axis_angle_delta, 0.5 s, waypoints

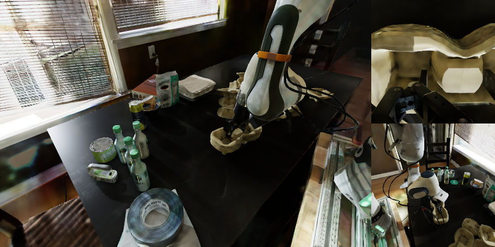R 401 -85 56, 20 -7 -98, 36 93 1, 74. Camera 199 506 540, 50 -64 -58, -80 -59 -4

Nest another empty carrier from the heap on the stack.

position: -0.3 0.1 0.1; rotation: 0.94 0.18 -0.29 0.5; gripper: 7.4
